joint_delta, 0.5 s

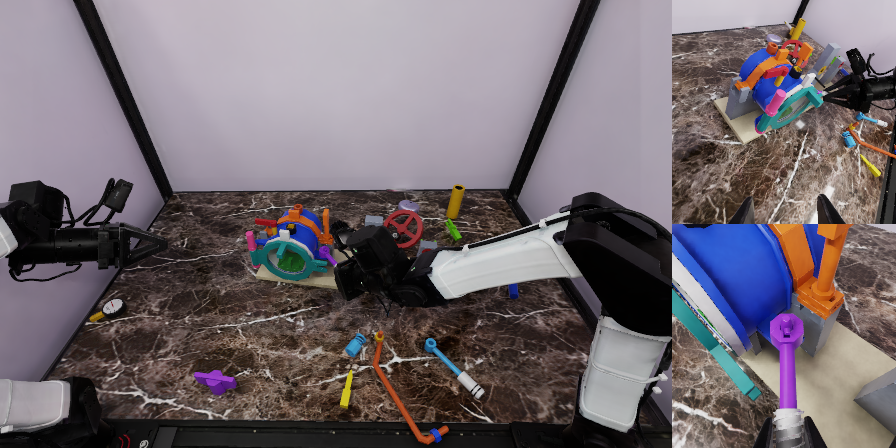R joints 61 105 59 10 17 13, 309 -16 96, 67 48 -56, 57 -82 -2, 17. L joints 18 67 52 -52 66 38, 264 322 220, 43 -82 -38, -71 -57 41, 39. Camera -173 -25 634, 76 3 -65, 2 -100 -2

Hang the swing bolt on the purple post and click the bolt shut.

R555544574409636617483 L500500500500500500501
